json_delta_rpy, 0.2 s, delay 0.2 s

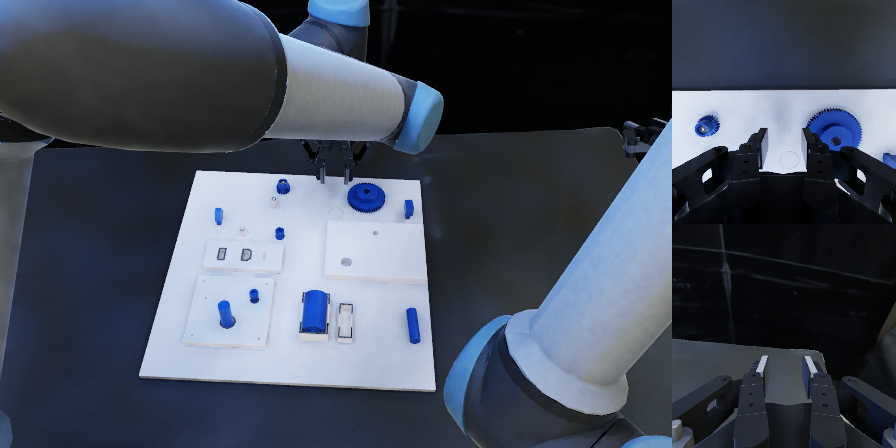R 512 -493 172, 89 -6 -45, -2 -99 10, 30. L 584 -51 57, 0 0 -100, -16 -99 0, 31. Camera -101 42 717, 65 -9 -75, -12 -99 2

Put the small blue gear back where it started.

{"right": {"grip": 0.36}, "left": {"position": {"x": -0.4, "y": -5.5, "z": -0.4}, "grip": 0.37}}
